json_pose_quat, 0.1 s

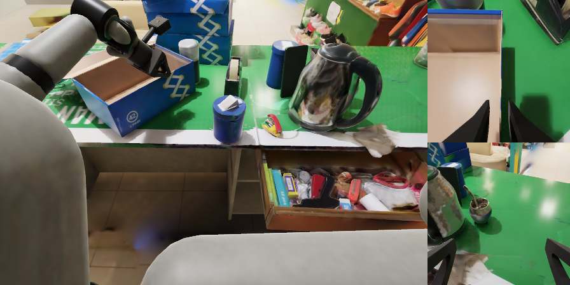R 444 -554 239, 88 38 -30, 39 -92 -2, 89. L 643 192 124, 48 -43 -77, -66 -75 0, 18. Base. Camera 63 63 445, 67 -2 -74, -3 -100 0
{"right": {"position": [0.444, -0.554, 0.239], "rotation": [0.126, -0.789, -0.157, -0.580], "gripper": 0.089}, "left": {"position": [0.643, 0.192, 0.124], "rotation": [0.122, 0.879, -0.333, 0.318], "gripper": 0.018}, "base": [0.000, 0.000, 0.000]}

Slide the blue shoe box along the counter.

{"right": {"rotation": [0.125, -0.790, -0.157, -0.580]}, "left": {"position": [0.644, 0.191, 0.119], "rotation": [0.122, 0.879, -0.334, 0.319]}}
